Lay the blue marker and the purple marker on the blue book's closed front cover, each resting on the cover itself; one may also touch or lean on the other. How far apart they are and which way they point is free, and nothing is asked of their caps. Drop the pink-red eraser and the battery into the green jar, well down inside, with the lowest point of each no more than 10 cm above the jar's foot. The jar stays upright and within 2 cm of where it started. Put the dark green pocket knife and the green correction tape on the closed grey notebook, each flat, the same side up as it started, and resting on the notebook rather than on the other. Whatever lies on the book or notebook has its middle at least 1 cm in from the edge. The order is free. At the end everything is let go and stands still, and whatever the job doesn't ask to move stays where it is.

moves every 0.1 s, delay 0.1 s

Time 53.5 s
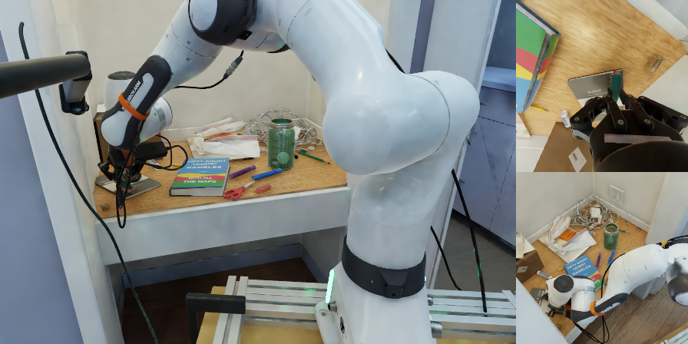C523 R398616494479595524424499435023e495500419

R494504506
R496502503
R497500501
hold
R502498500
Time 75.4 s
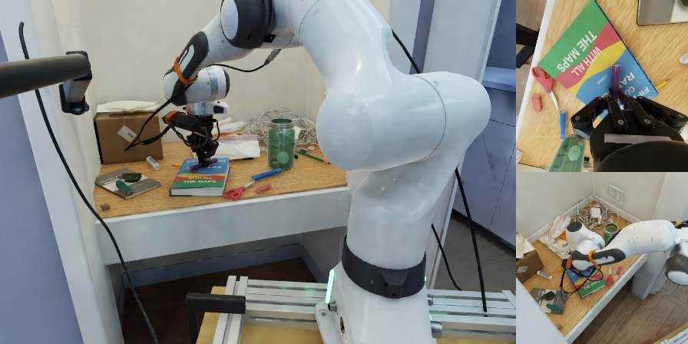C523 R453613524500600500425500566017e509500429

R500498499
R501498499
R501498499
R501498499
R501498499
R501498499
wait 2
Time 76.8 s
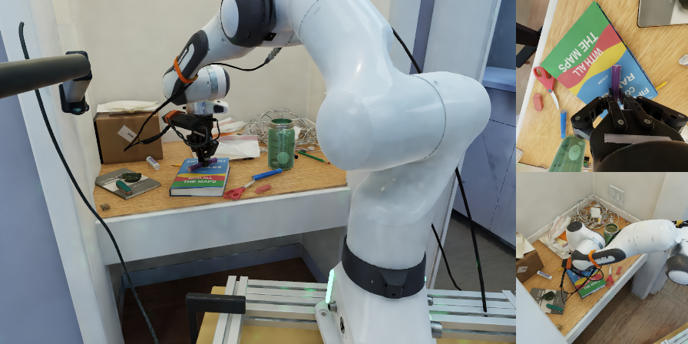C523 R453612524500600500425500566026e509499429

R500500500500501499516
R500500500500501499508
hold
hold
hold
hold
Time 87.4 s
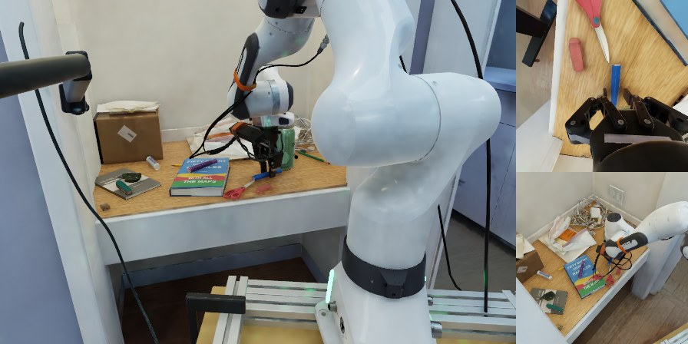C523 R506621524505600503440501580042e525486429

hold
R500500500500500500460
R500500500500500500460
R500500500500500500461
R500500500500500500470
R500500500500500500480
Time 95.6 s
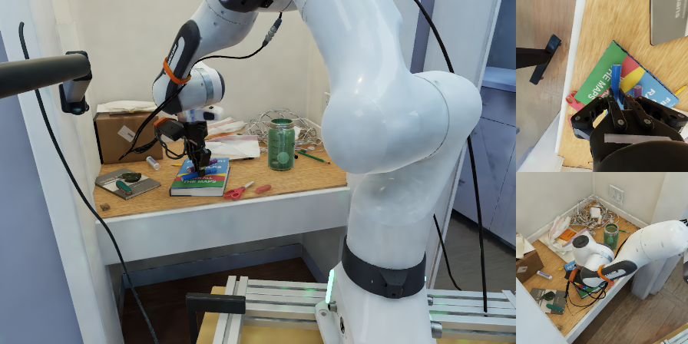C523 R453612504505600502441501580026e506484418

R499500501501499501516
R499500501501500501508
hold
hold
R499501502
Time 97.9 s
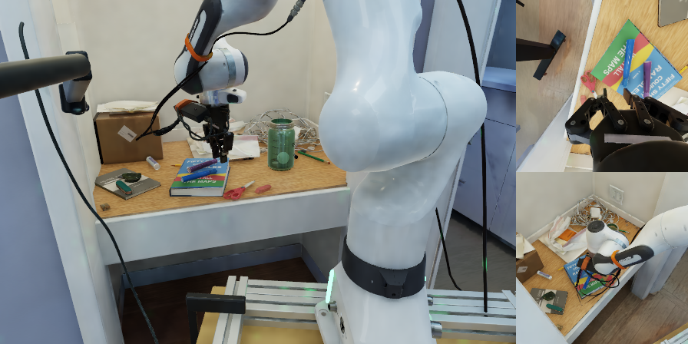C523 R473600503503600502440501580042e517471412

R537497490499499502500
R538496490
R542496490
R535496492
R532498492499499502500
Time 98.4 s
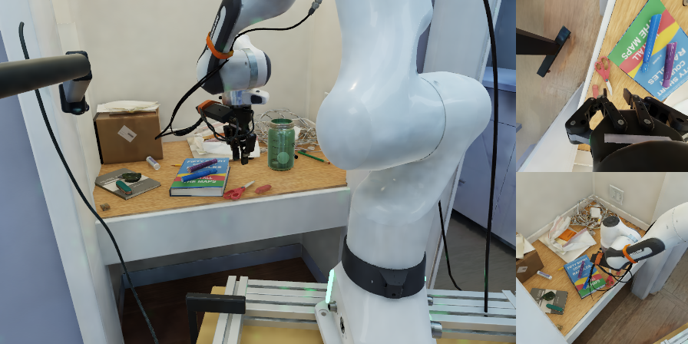C523 R487600500503600501440501580042e523467410

R527499493
R524500495
R521501496
R517500497
R511499498
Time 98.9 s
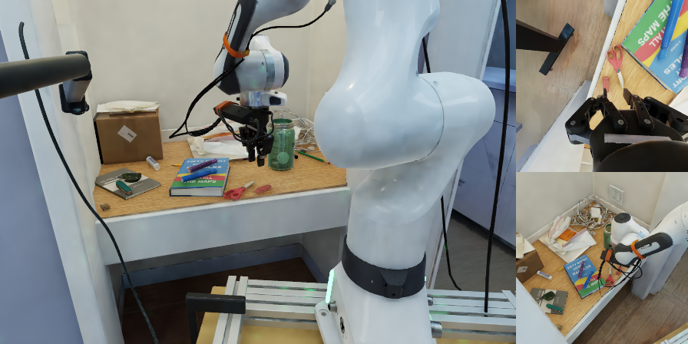C523 R498600498501600499439501580042e527465408

R507501499
R505502500
R504504501
R504506501500499501500
R505506502
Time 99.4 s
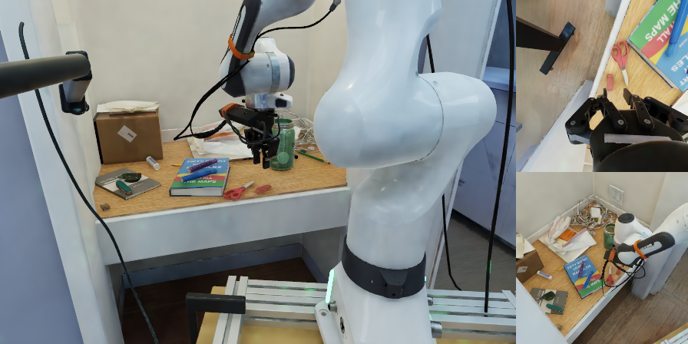C523 R501602496501600499439501579042e529464408

R504506503
R502505504
R500504504
R499503505
R498502505
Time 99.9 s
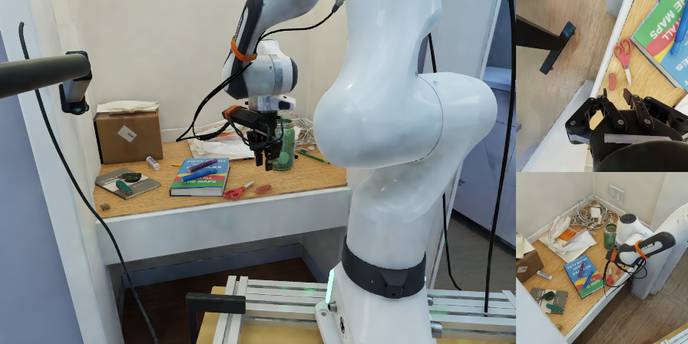C523 R503603496501600499439501579042e529464408

R498502505
R498502505
R498502505
R498502505
R498502504
R498502504
R498501503
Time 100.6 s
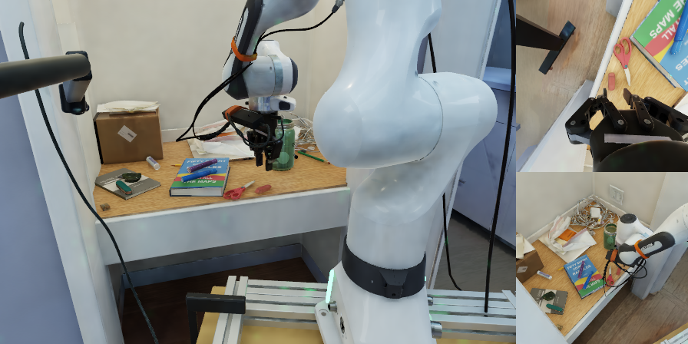C523 R503603497501600500439501579042e529464408

R498501502
hold
hold
hold
hold
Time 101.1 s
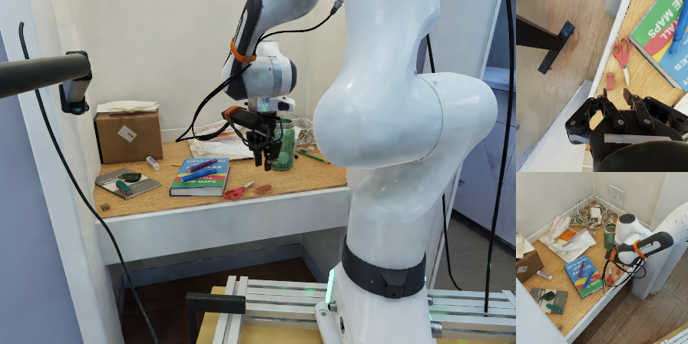C523 R502604497500600500438501579042e528466410

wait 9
R500511498500499500500
R500523498
R500522499
R500526501
R500526503501498501500
R500520504
R500519504
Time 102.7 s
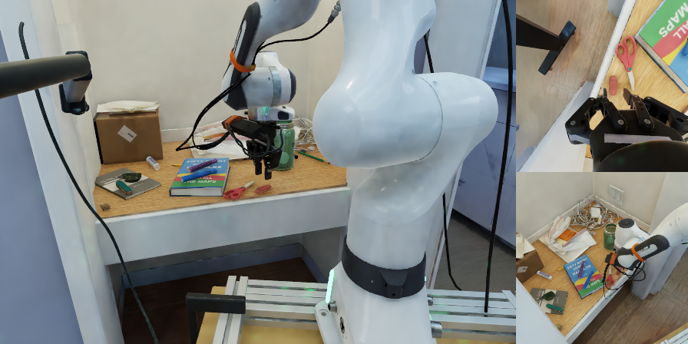C523 R502611496501600498438502578042e527468413

R500517505
R499513506
R498513506
R498512506
R498510506
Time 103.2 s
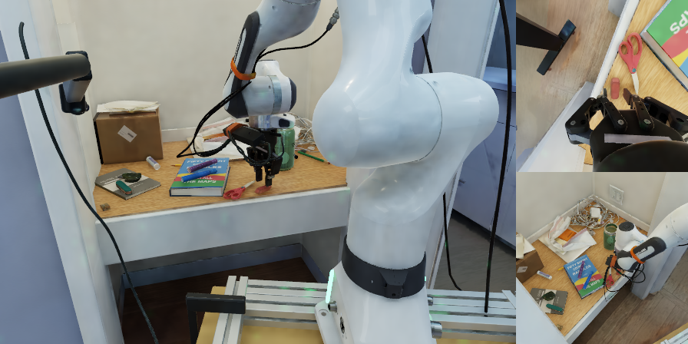C523 R502616496500600498437502578042e527470415

R499510506
R499510506
R499510506
R499510505
R499509505
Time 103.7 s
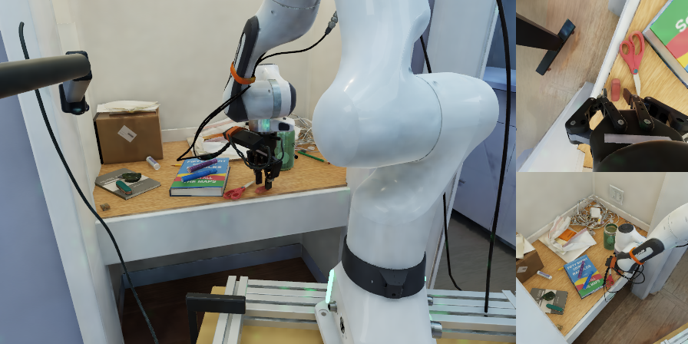C523 R502618496500600498437502578042e526472417

R499509505
R499508506
R499507506
R499505506
R499504505
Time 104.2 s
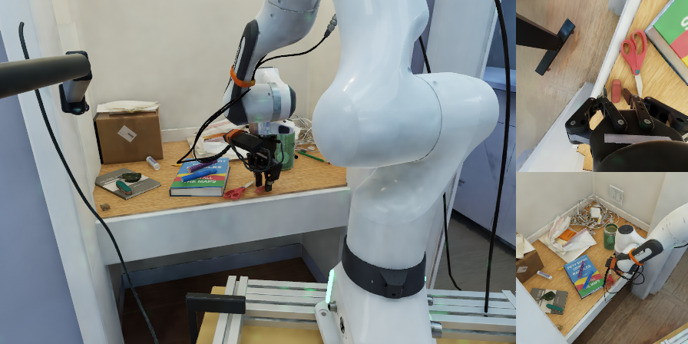C523 R502620496500600498437502578042e526473418

R499504505
R499503505
R499503504
R499503503
R499501502
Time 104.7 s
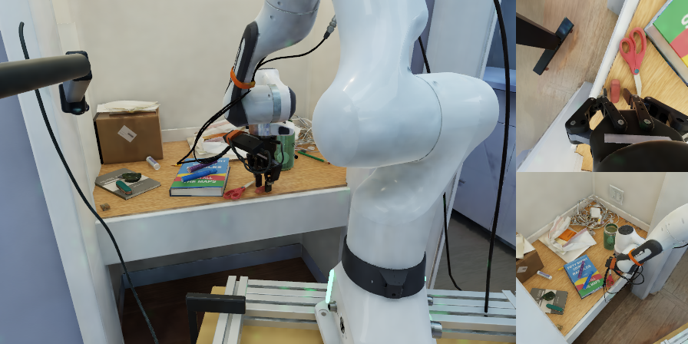C523 R502621497500600499437501578042e526473418

R500500501
hold
hold
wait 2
R500500499500500500460
R500500499500500500460
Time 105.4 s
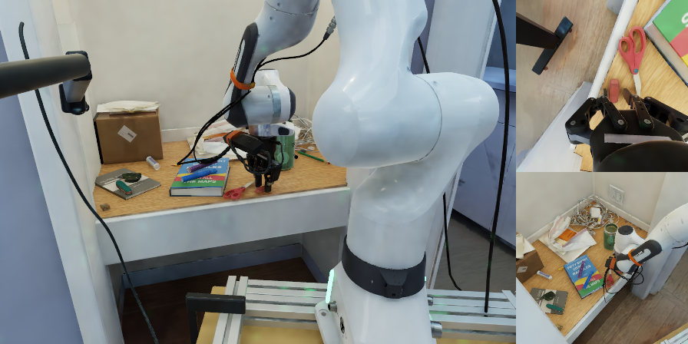C523 R502621497500600499437500578039e526474418

R500500499500500500461
R500500499500500500471
R500500499500500500480
R500500499500500500480
R500500499500500500480
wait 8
R500485500500499500490
R501470501500498500490
R502450505500491500490
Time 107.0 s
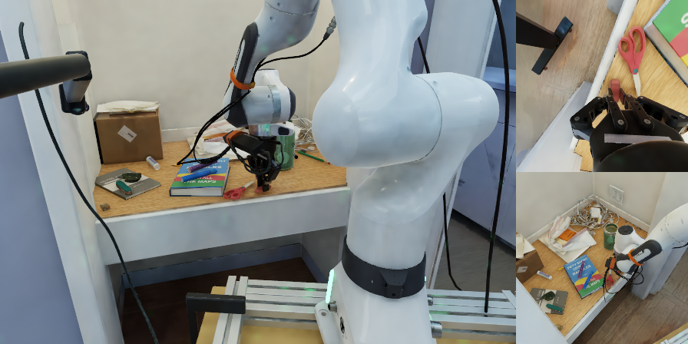C523 R502620498499600500436500577021e526472417

R505434508499484499490
R509433510498478499490
R511437513498475498490
R513450514498474498490
R513460515498473497490
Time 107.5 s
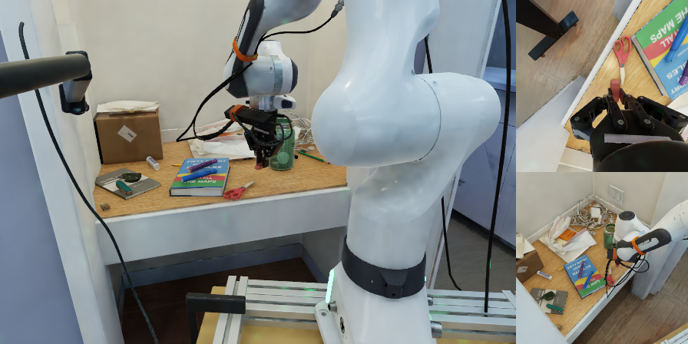C523 R502601503498600501421497562021e530466411

R513469515498473497490
R512473516498472497490
R512475517499472497490
R512475518499472496490
R512476518499472496490
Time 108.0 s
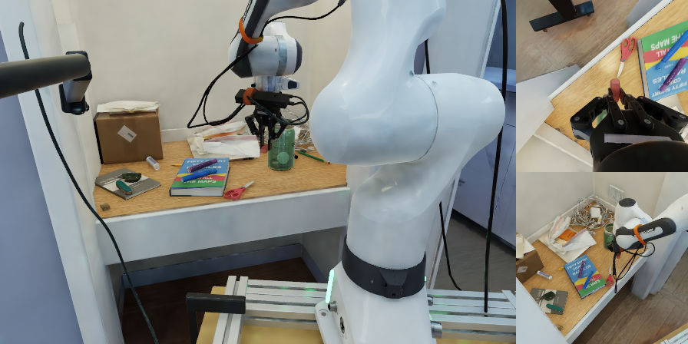C523 R505590509497600501404497527021e534464410

R512476519498473496490
R512477519498473497490
R512478520498473497490
R513480521498472496490
R512482522499472496490
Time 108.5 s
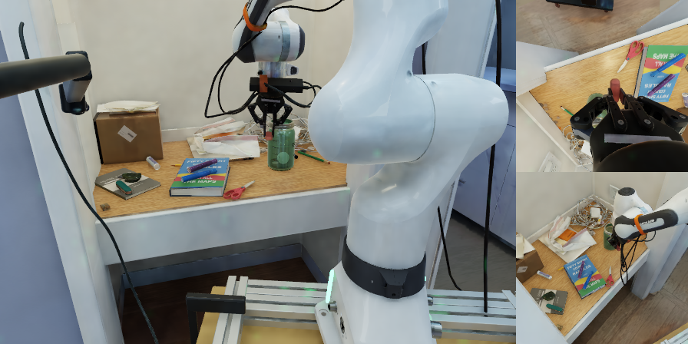C523 R508582515497600501400497493021e536465411

R512482523499472496490
R512483523498473496490
R512482523498473496490
R512482524498473497490
R512482524499473497490
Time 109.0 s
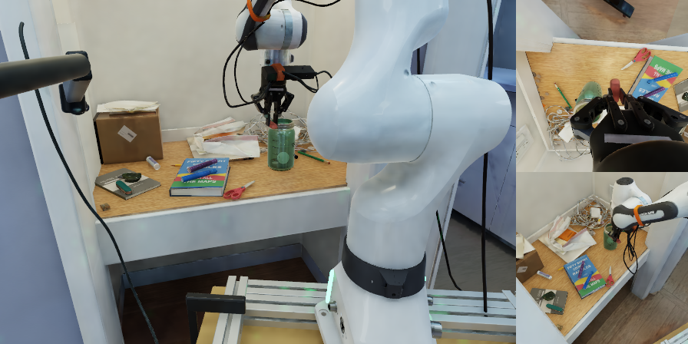C523 R510575522497600501409498458021e538466414

R513482524499473496490
R513482523499473496490
R513482523498473496490
R513482524498473496490
R513482525499473496490
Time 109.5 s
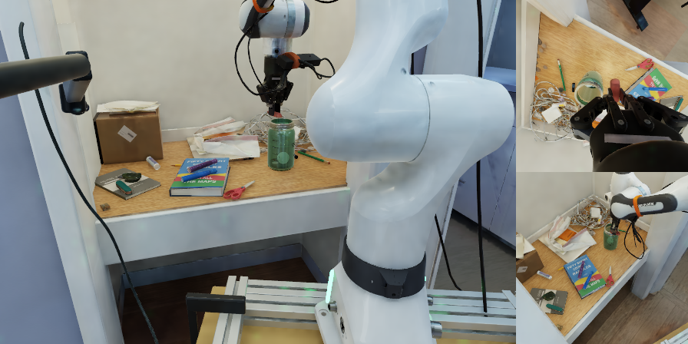C523 R513569529497600501429499429021e540469417

R513483525499473497490
R513484524499473497490
R513486524499473496490
R513489524499473496490
R513495524499473496490
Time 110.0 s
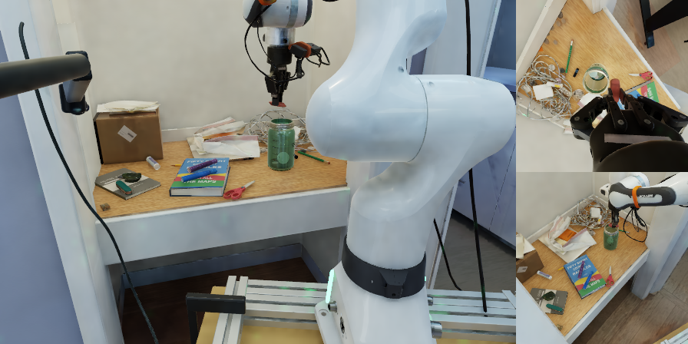C523 R515563537497600501459500409021e541473421

R513500525499474497490
R513511524499475497490
R513521524499476497490
R512528519498481496490
R510530515498487496490
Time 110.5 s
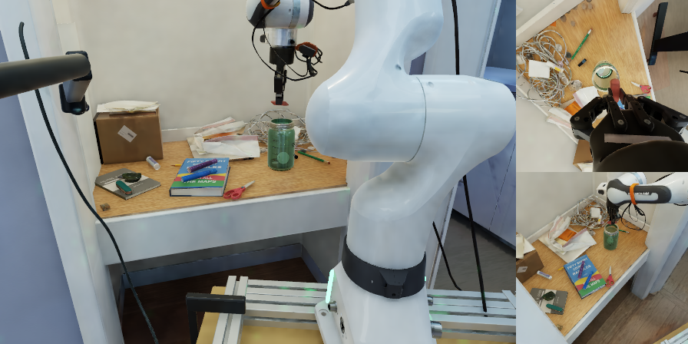C523 R517567544497600501490500401021e543479427

R508526512499492497490
R507516510500495497490
R507511510501497497490
R507508510502498497490
R507509509502499497490
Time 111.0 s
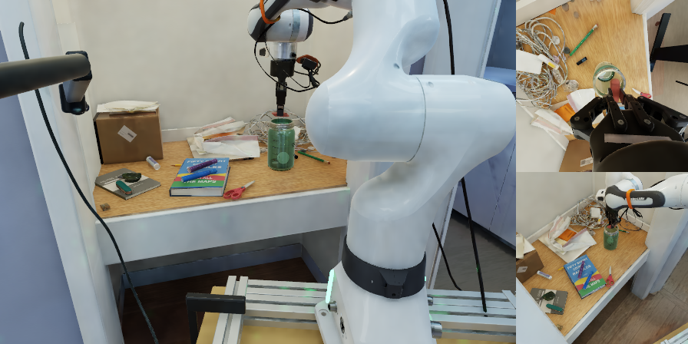C523 R518575545497600498497498400021e543483430

R507508509502499497490
R507509508501500497490
R507509507501500497490
R507508507501500497490
R507508508502500497490
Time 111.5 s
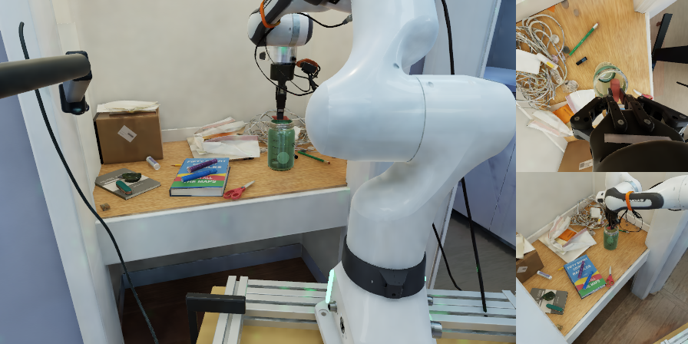C523 R518578545497600498498498400021e543485431

R507508508502500497490
R507506507502500497490
R507504506502500497490
R507502506502500497490
R507501505501500497490
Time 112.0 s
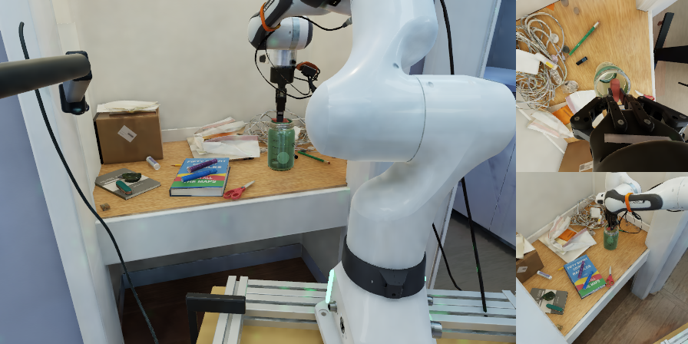C523 R518580546497600499498499400021e543486432

R507501505501500497490
R507501505501500497490
R506501504
R503500504
R501500504
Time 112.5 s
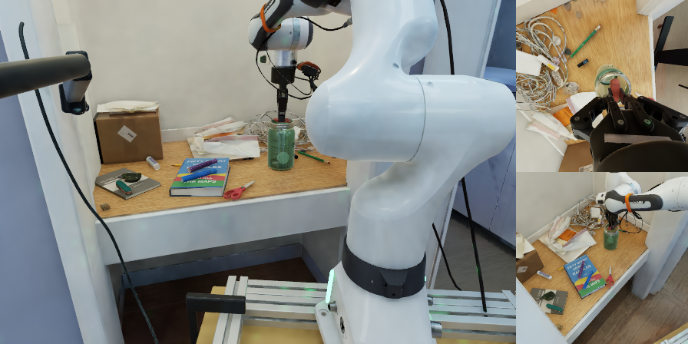C523 R519580546499600499499499400021e543486432

R500500503
R499500502
hold
hold
hold
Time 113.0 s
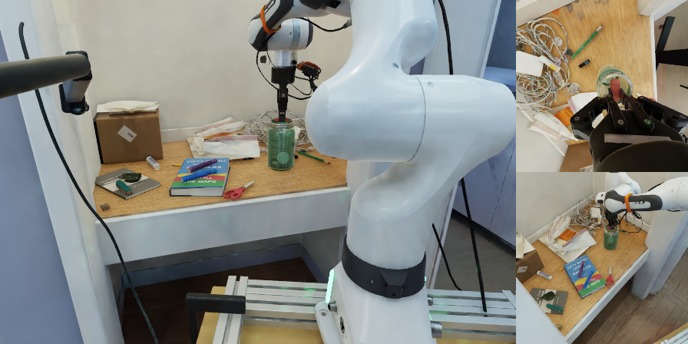C523 R520580547500600500499500400021e543486432

hold
hold
R500500499500500499514
R500500499500500499512
R500500499500500499512
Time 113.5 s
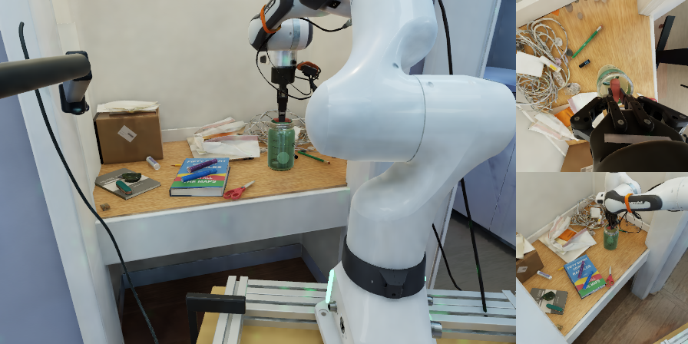C523 R520580547500600500498500400024e543486432

R500500498500500500505
hold
hold
hold
hold
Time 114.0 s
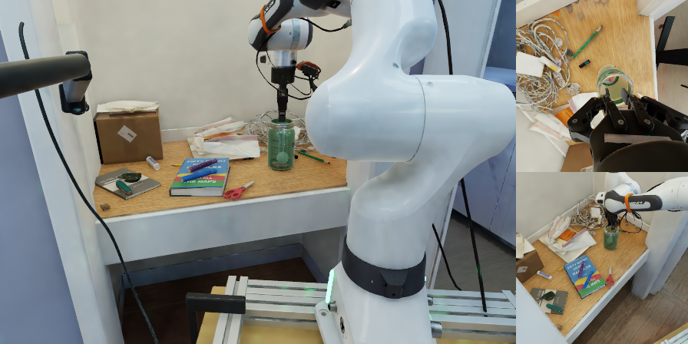C523 R520580547500600500498500400033e543486432

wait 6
R500498500
R500498500
R500498500
hold
hold
hold
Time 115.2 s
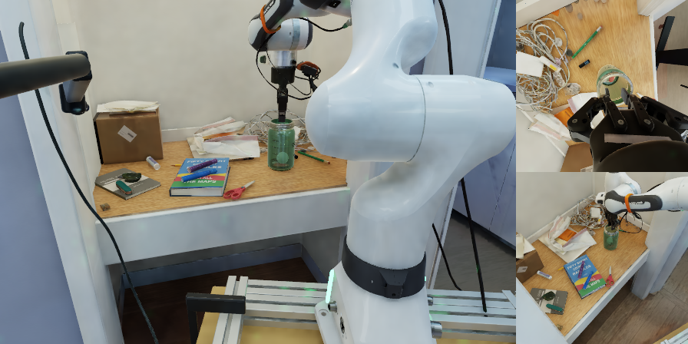C523 R520580547500600500498500400033e543486432

hold
hold
R501484502500501501516
R501468503500502502516
R503461513502508506513
R506460521502513511500
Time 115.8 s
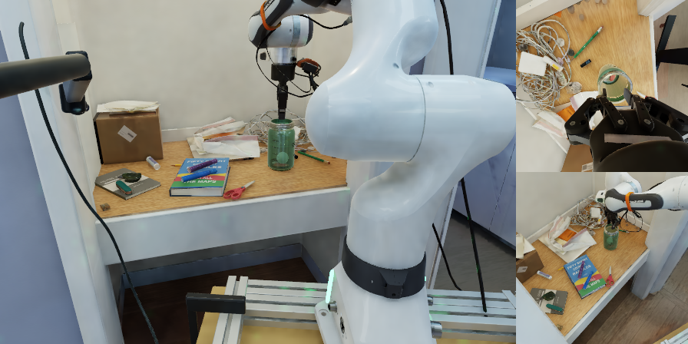C523 R519574549498600503496503400049e544485432

R509474527501516514500
R512489531501517516500
R511501534500518517500
R508507537500518519500
R505511541501518520500
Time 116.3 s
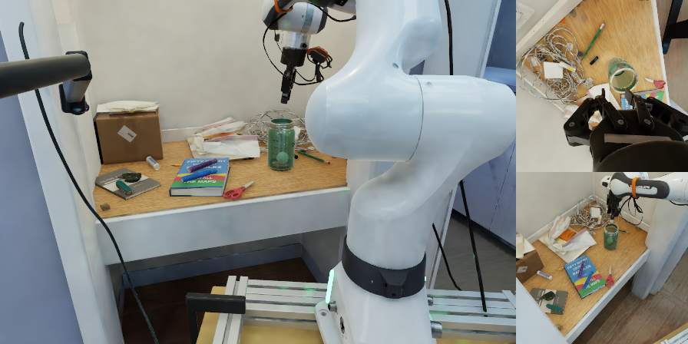C523 R523566557482598508474503404049e548487433

R504512543502518520500
R506523539501515518500
R508534534501512515500
R509541529500510513500
R509547524500508510500
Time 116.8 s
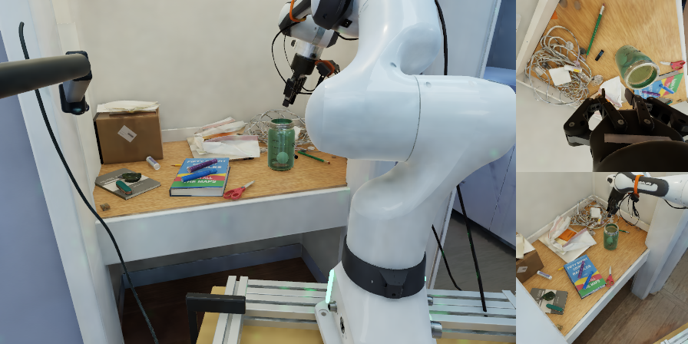C523 R526573566468594513458498409049e552497438

R508548519500506508500
R508547516501504507500
R505533513501503506500
R505529511501501505500
R506524510501500504500
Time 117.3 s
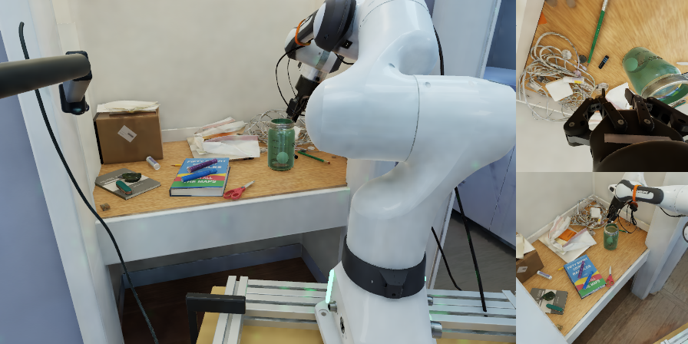C523 R529591569464592514452494413049e554508442

R506523510501500504500
R506522509501500504500
R506521509502499504500
R505515508502499504500
R504513508502499503500
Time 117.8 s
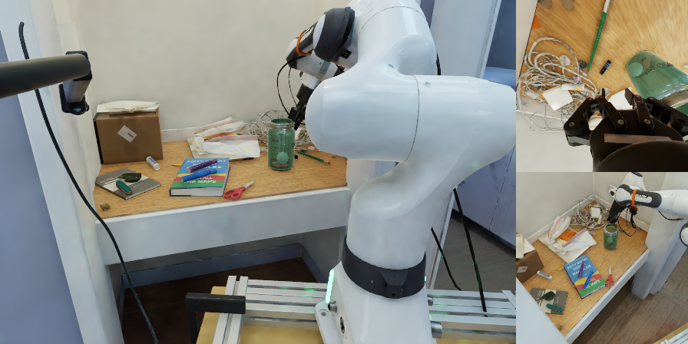C523 R530597570463592514451493413049e554513443

R504511508502499503500
R504511507502499503500
R504513507502499503500
R504514507502498503500
R504513506502498503500
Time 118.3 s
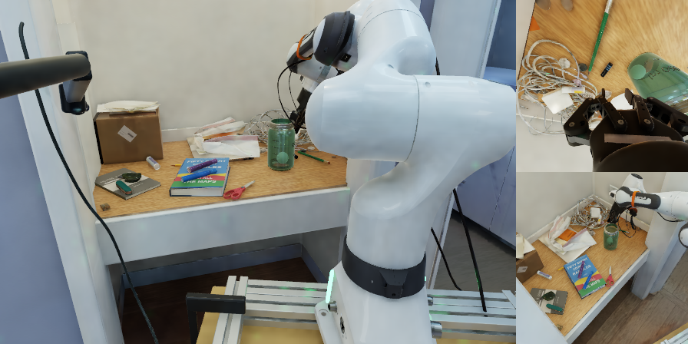C523 R530600570463592514451493413049e554515443

R504510507502499503500
R504507507502499503500
R504504507502499503500
R503503506502499503500
R503504506501499503500
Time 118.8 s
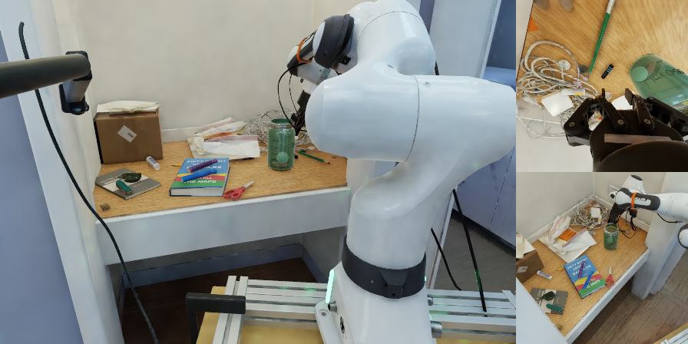C523 R531602570463592514451493413049e554517444

R503504505501499503500
R503502504
R501500502
R500497500
R498496498
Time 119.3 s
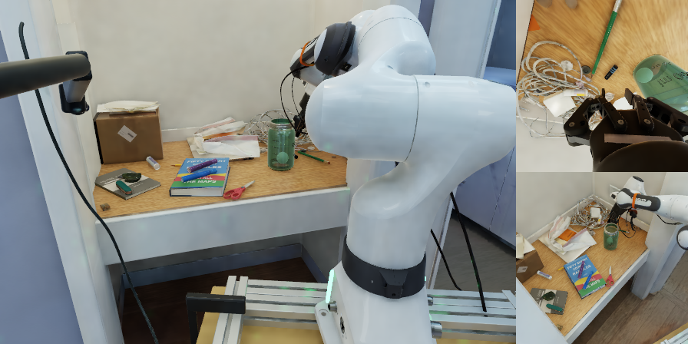C523 R532604572460590516451494413049e555520444

R498497497
R499499497
R499500497
R500500498
hold
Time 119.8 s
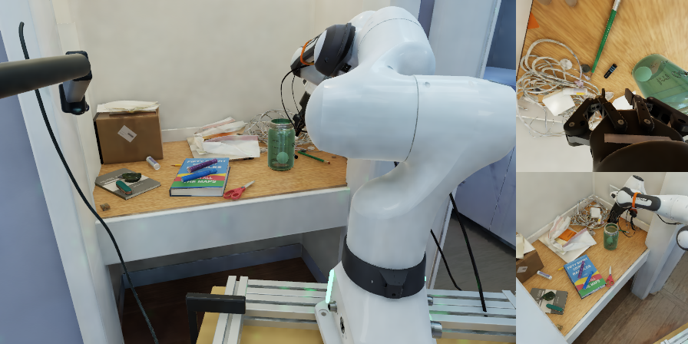C523 R531603572459590515452493413049e555521444

hold
R501504500500506501493
R502507501500512504493
R503507501500512503500
R506508500500514504500
R507506500500516505500
R506507499499515505500
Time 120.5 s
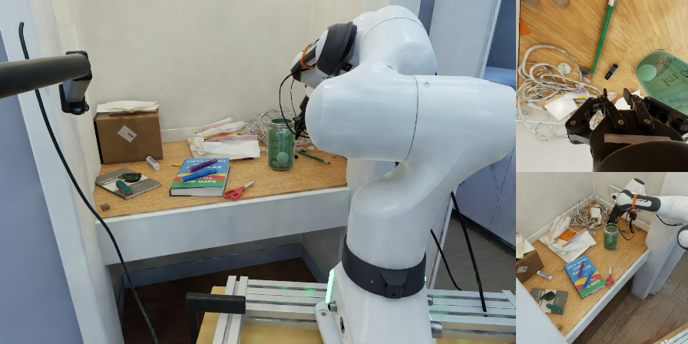C523 R531606573457588520443490418042e556520444

R504508498499512504500
R501508498499509503500
R499509500500508502500
R499507501500507502500
R499508502501506501500
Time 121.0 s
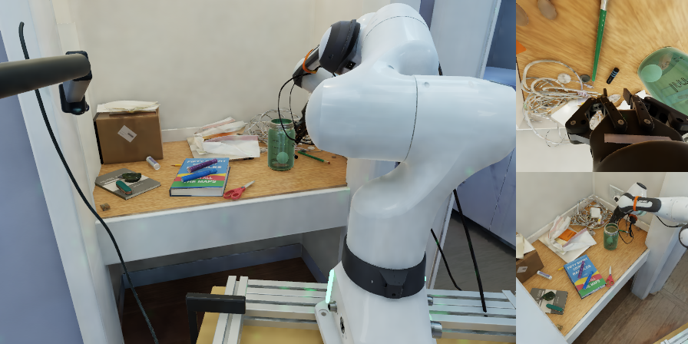C523 R532610573455587522437487424042e557519444

R499509502501506501500
R499512503501506501500
R498512504501505501500
R498513505501505501500
R497514506501504501500
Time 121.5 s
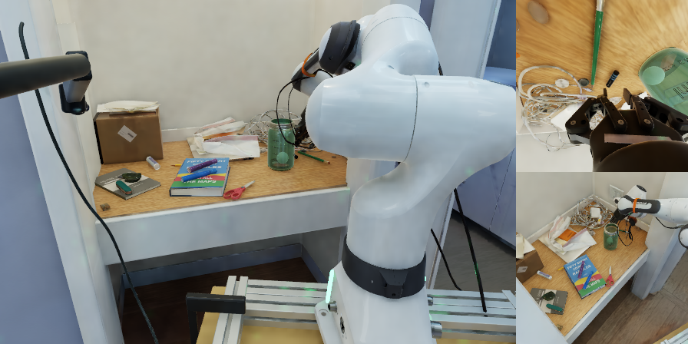C523 R531613572455587523435486425042e557520444

R498512507501504501500
R498511509502504501500
R498511510502504500500
R498508510502504500500
R498508510502504500500
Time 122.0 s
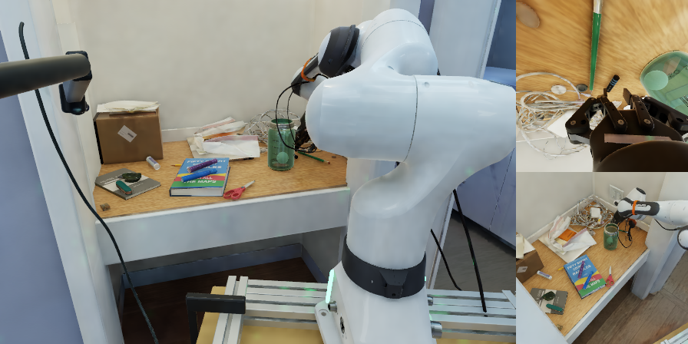C523 R530617572455586522435485425042e557522444

R498507510502504500500
R499507510502504500500
R499507510502504500500
R500507510502504500500
R500506510502504500500
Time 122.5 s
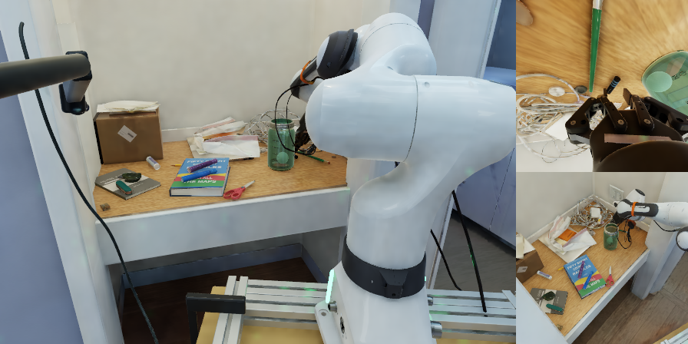C523 R530619572455586522435485426042e556524444

R500505509502504500500
R500504509502504500500
R500503508502504500500
R500502508502504500500
R500502508502504500500
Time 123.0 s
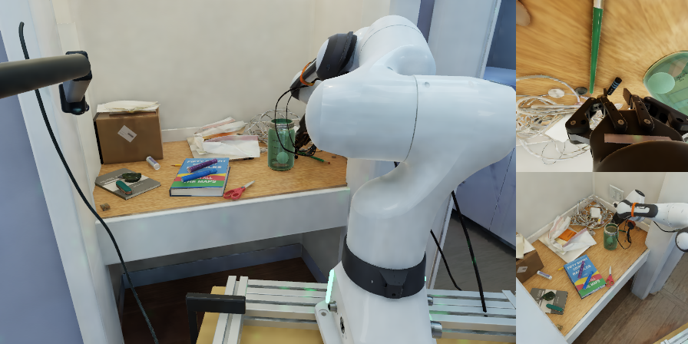C523 R530619573455586523434485426042e556525444

R500502507502503500500
R500502505
R500501503
hold
hold
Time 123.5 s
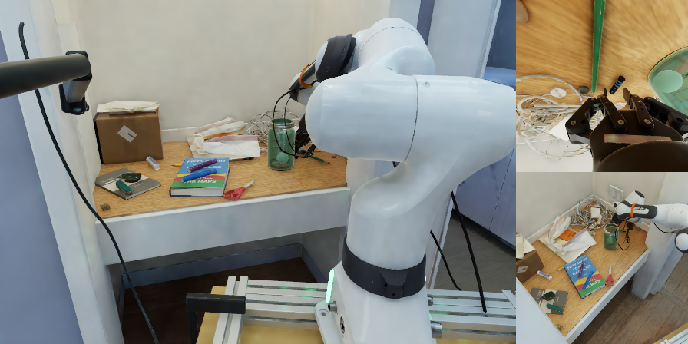C523 R529620574455586526432486428042e556526444

hold
hold
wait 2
R500500499499500499460
R500500499499500499460
R501500499499500499461
